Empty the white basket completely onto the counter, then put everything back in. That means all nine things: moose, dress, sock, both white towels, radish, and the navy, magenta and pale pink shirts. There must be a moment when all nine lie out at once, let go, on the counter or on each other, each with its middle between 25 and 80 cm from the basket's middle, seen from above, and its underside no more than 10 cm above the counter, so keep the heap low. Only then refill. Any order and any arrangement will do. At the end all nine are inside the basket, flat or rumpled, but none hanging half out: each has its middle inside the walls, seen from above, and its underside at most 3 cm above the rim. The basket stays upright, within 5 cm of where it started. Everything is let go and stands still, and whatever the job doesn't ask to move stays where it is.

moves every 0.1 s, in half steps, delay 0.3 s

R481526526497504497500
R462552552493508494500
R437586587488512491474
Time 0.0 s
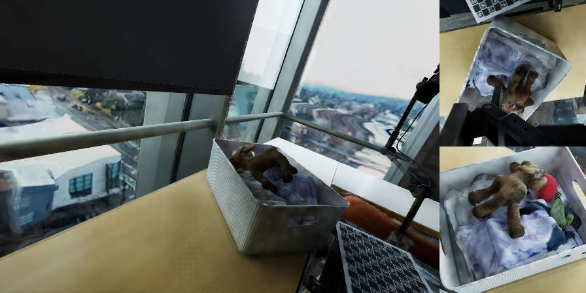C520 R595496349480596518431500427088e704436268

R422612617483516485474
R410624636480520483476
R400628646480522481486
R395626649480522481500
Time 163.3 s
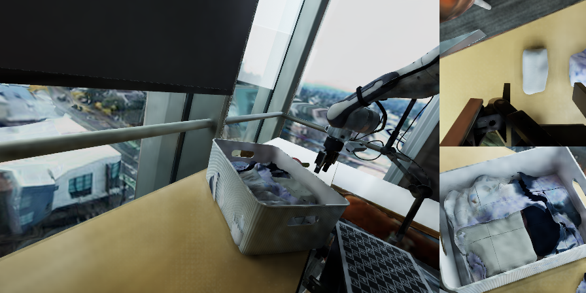C520 R642586468499600499420498440070e651459369

R501548504
R498532510
R497516512506500501460
R497508514505500503460
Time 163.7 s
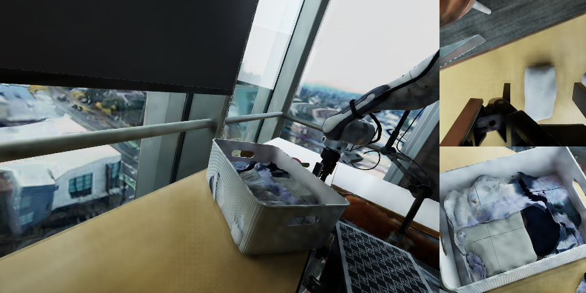C520 R644598466500600498420499440070e650464372

R499504512505500503460
R499502512505500503460
R500504510503502503460
R500504510503502503462
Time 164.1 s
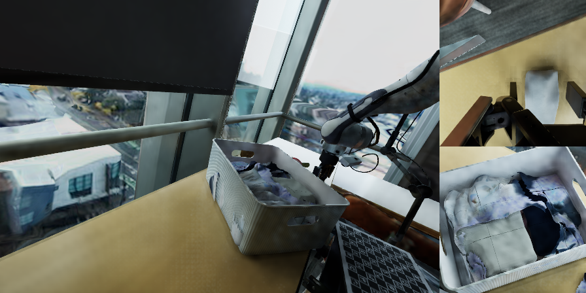C520 R644601466501600498420499440053e650466372

R500504508503502503463
R499504506503502503463
R499504504
R500504500
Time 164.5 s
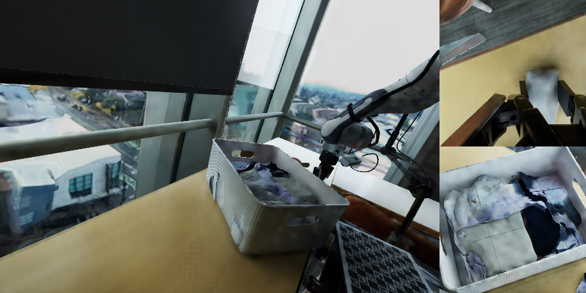C520 R643601467500600499420500439038e650466373

R500504498
R500504498
R500504498
R499478498
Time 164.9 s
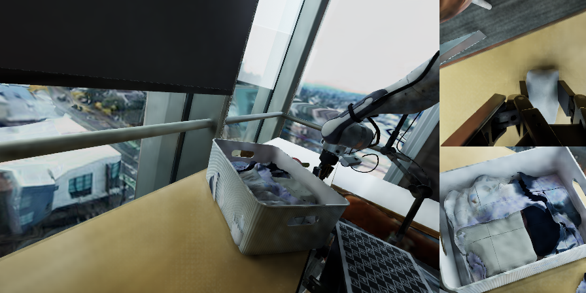C520 R643601468499600500420499440038e650466373

R499452496
R486406480500502500490
R474362465498506500490
R453334431496512499490
R437320396495518497490
R429324371495524497490
R430330357493526494490
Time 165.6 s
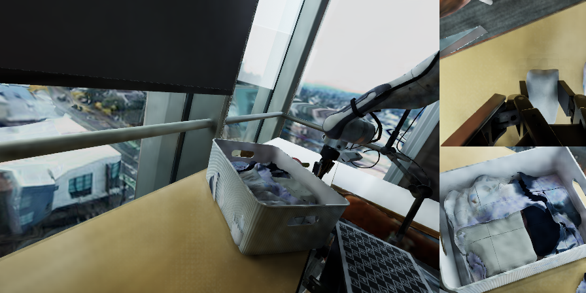C520 R641593469498600502420500440038e650461370

R431346345493526494490
R434358341494526492490
R430382334496526493490
R425400329496528493490
